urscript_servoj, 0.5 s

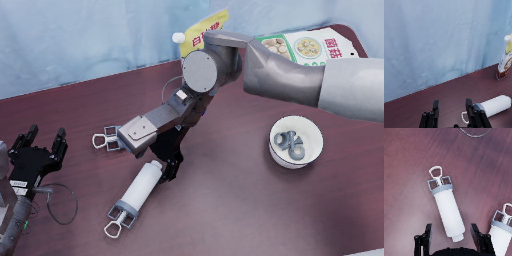R joints 77 17 -94 -73 31 16 61, 390 92 99, -23 51 -83, 90 44 2, 64. L joints 25 42 -9 -124 -39 21 -8, 463 261 193, 89 -37 -26, -39 -92 0, 44. Camera 105 85 846, 42 -11 -90, -26 -97 0
servoj([1.3430, 0.3000, -1.6442, -1.2762, 0.5447, 0.2753, 1.0648]) # right
rq_move(22) # right
servoj([0.4304, 0.7320, -0.1645, -2.1571, -0.6729, 0.3743, -0.1393]) # left
rq_move(96) # left

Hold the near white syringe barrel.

servoj([1.3653, 0.1237, -1.6894, -1.0085, 0.4962, 0.0353, 1.2501]) # right
rq_move(91) # left
